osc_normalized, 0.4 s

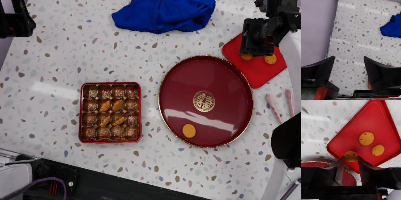R 522 -226 44, 34 2 -94, 12 -99 3, 41. L 370 416 219, 68 15 -71, 22 -98 0, 89. Camera 145 19 735, 21 4 -98, 22 -97 1

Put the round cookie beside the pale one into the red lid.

[0.011, -0.002, -0.072, 0.004, 0.008, -0.004, 0.30, 0.000, 0.000, 0.000, 0.000, 0.000, 0.000, -1.00]
